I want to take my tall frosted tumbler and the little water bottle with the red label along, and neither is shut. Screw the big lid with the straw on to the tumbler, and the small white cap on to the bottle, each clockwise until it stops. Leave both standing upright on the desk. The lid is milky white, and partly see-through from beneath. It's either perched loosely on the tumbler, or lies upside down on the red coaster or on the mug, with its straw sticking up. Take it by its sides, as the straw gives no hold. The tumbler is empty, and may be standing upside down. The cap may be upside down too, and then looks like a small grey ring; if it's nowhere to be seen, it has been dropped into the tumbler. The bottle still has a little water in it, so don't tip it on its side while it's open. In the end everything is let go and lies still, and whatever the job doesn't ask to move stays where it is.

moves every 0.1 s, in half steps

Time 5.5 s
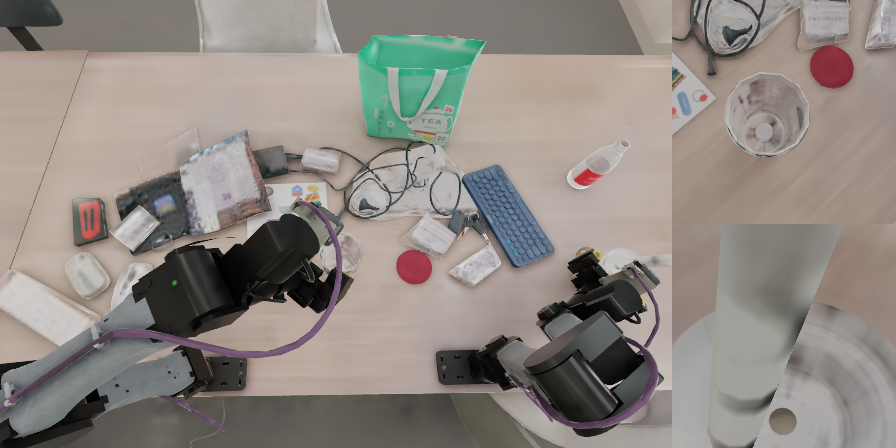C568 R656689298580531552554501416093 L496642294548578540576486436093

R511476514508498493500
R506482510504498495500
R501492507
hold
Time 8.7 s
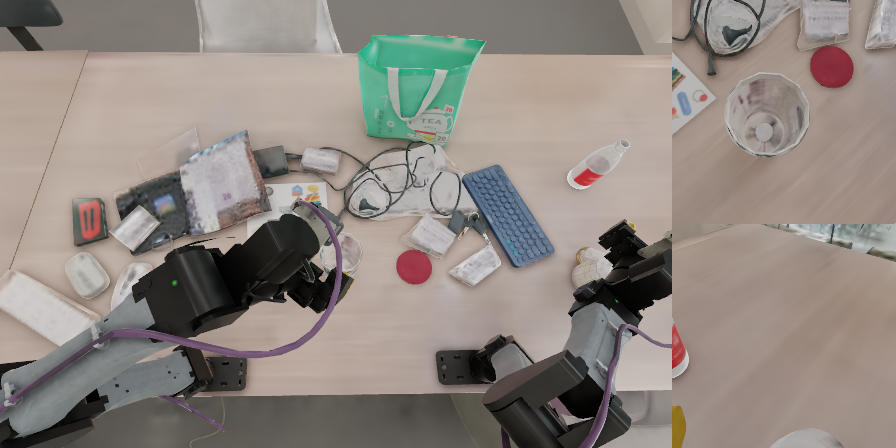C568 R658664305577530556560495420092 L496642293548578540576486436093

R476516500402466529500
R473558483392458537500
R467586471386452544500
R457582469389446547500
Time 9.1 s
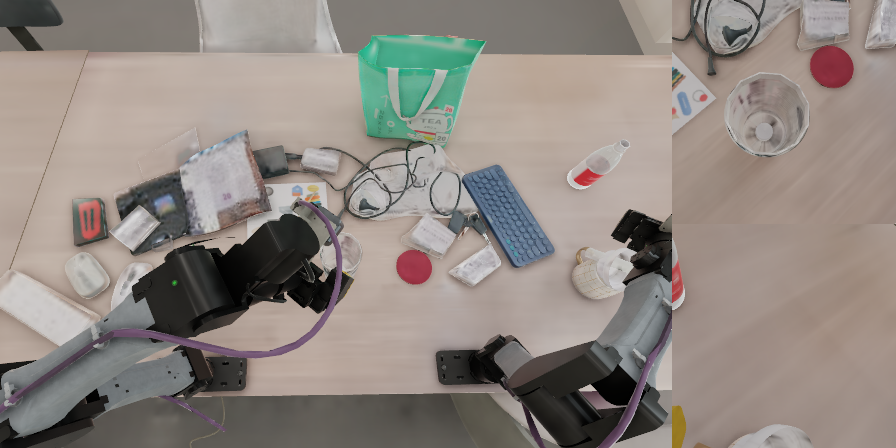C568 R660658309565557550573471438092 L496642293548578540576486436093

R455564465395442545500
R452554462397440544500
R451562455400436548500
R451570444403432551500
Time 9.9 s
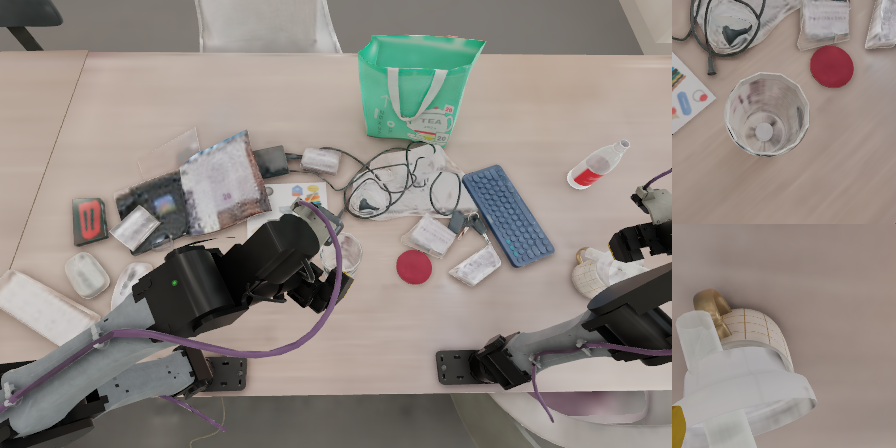C568 R661675307515599508597484519092 L496642293548578540576486436093

R459536436456460537500
R461518442467474527500
R462516444472486522500
R465516448475492521500
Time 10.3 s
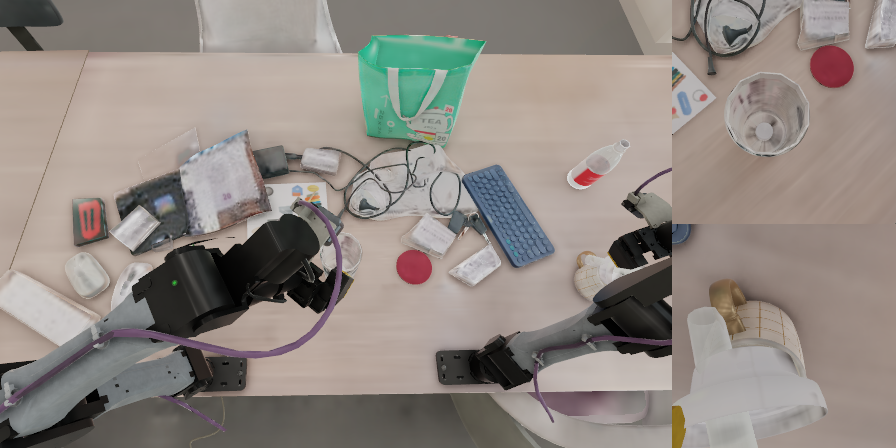C568 R660676306510599503594490531092 L496642293548578540576486436093

R467516449475494521500
R468516452475496519500
R469514454478496518500
R471514462481498517500
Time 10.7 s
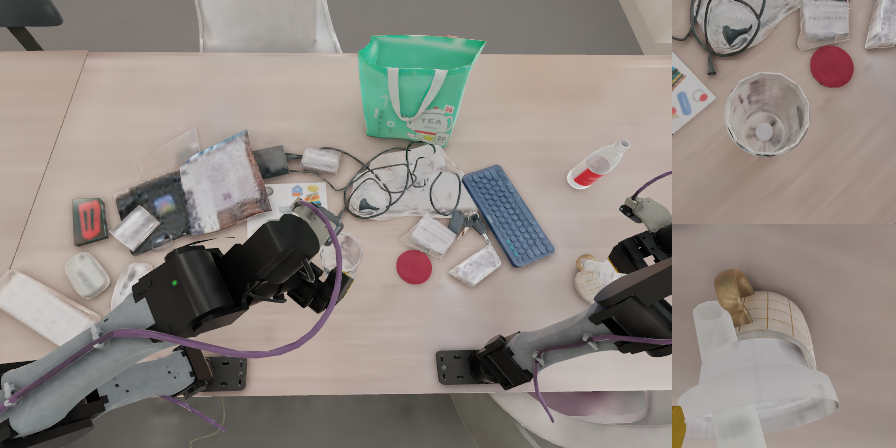C568 R659677302506600497594495534092 L496642293548578540576486436093

R473510472487500514500
R477502487493500510500
R482496496
R487496500
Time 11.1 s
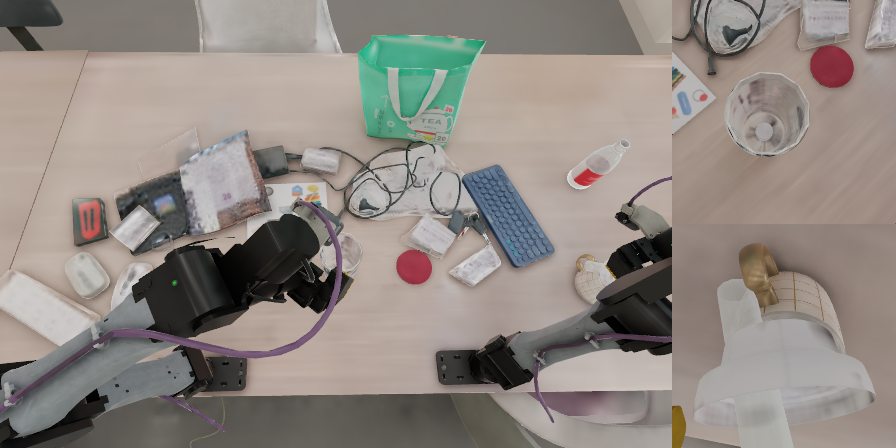C568 R658679299502600491594501534092 L496642293548578540576486436093

R491496505
R495496506
R497496505
R498496504
R498496504
R498496504
R500494504
R500494504
R500494504
R500496504
R501496503
R501496503
R501496503
R501496503
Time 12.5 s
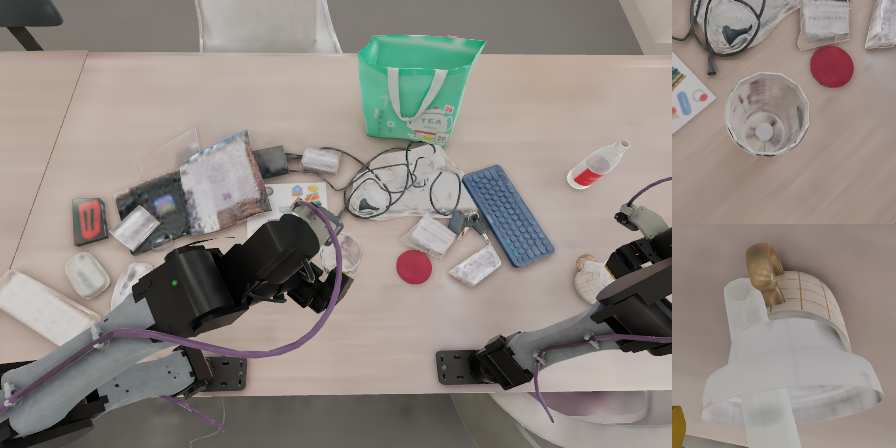C568 R657679299501600491594502533092 L496642293548578540576486436093

hold
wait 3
R503502495496492498500
R504502491492482498500
R505504485486474496500
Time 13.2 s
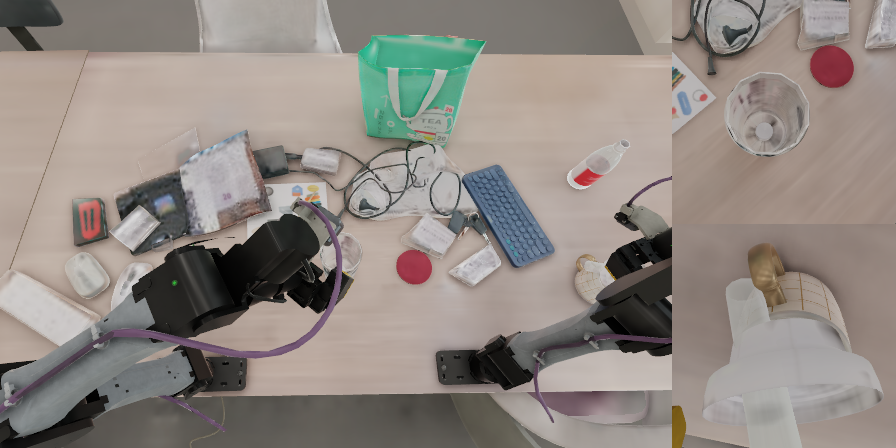C568 R657678299501600491593502535092 L496642293548578540576486436093

R508504479483470494500
R507504481485474495500
R510500485489482495500
R510498489492488494500
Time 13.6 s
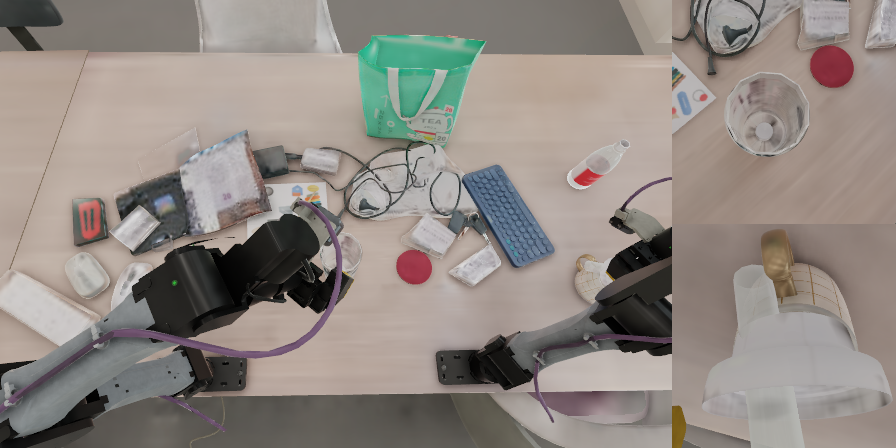C568 R656679298502599488590504543092 L496642293548578540576486436093

R509498491492492494500
R509500491494492495500
R508500493493492497500
R507500494495494497500
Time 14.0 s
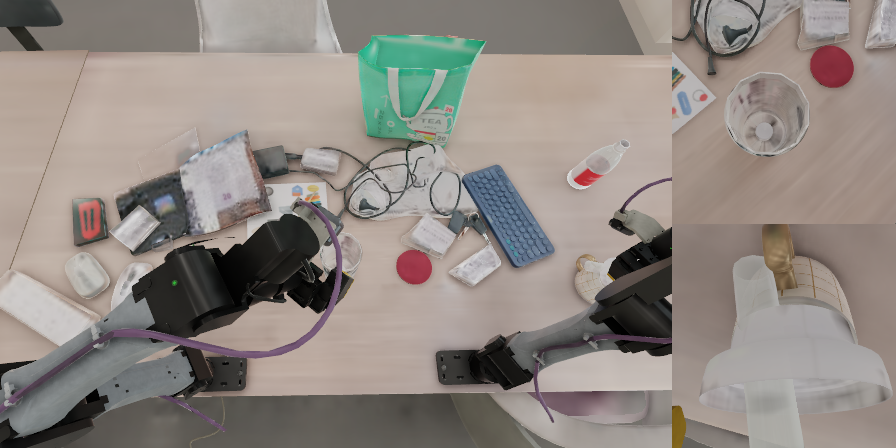C568 R657679297503599486589504545092 L496642293548578540576486436093

R504500495
hold
hold
hold
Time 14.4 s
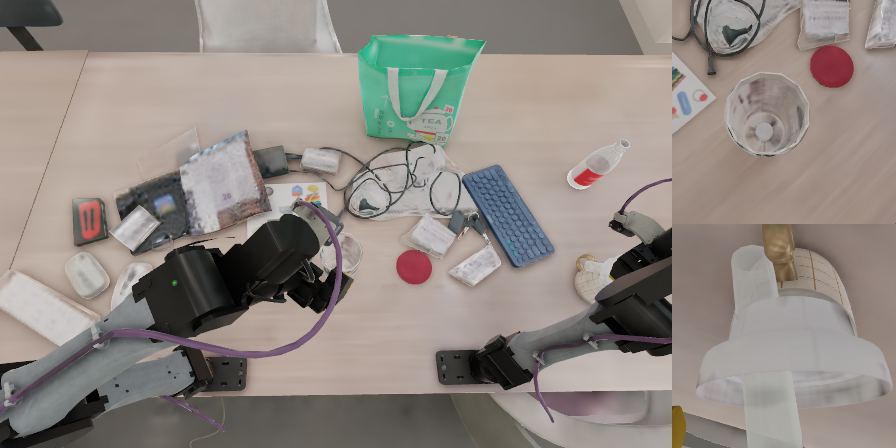C568 R657679296504599485588504547092 L496642293548578540576486436093

hold
R502506501
R502510501
R503516499
R501520498
R500520496
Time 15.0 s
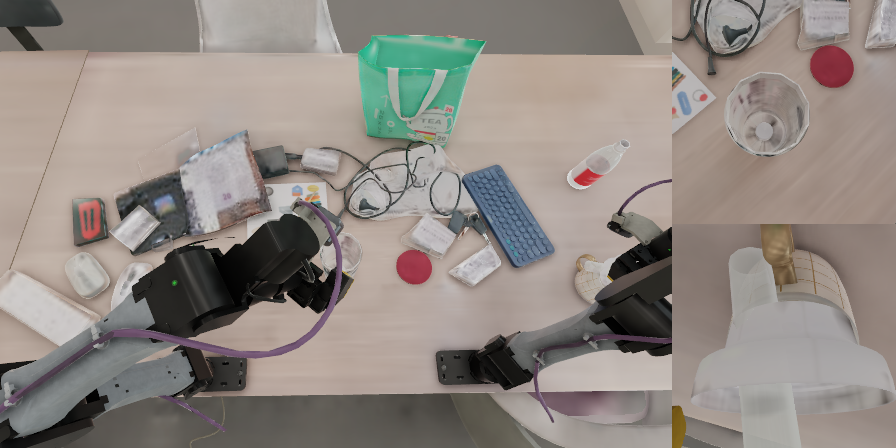C568 R657680296504599485588504547092 L496642293548578540576486436093

R502518496
R504520497
R504516495
R504516495
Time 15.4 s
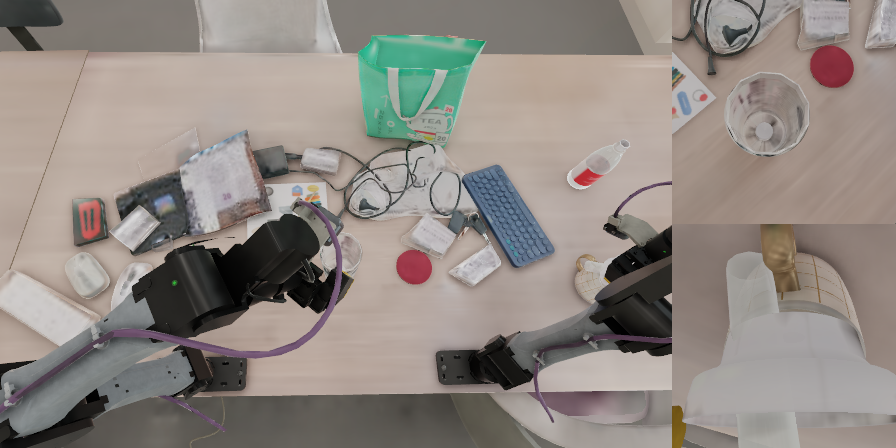C568 R657683296504599485588504547092 L496642293548578540576486436093

R504518495
R503516495
R503516495
R504516495
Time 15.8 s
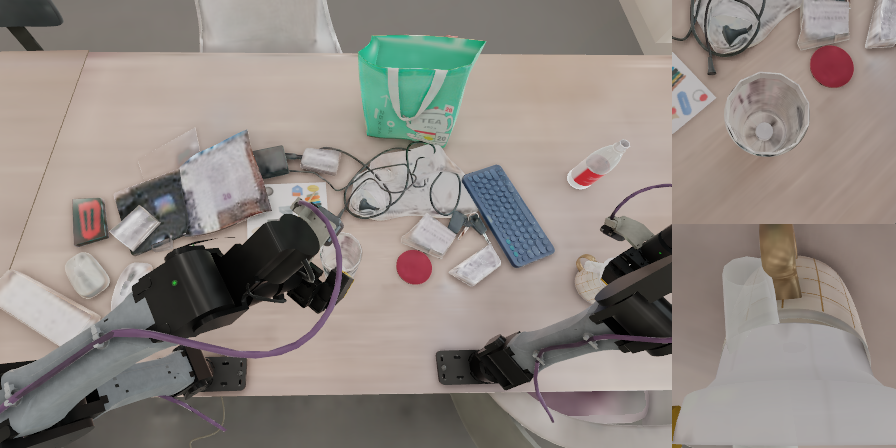C568 R657685296504599484588504548092 L496642293548578540576486436093

R504512495
R504508495
R503504495
R503504495
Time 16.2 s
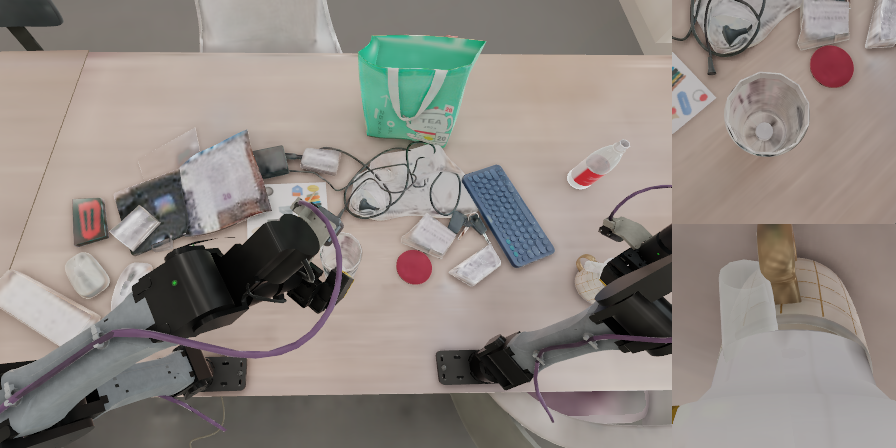C568 R657686296504599485588504548092 L496642293548578540576486436093

R503502495
R503500495
hold
hold
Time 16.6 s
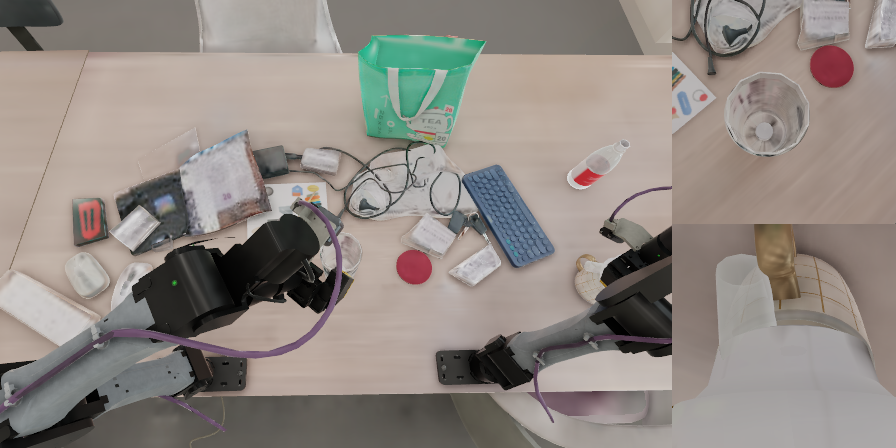C568 R658686296504599485588504547092 L496642293548578540576486436093

hold
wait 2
R499500502500500500493
R499500502500500500493
R499498502501500498486
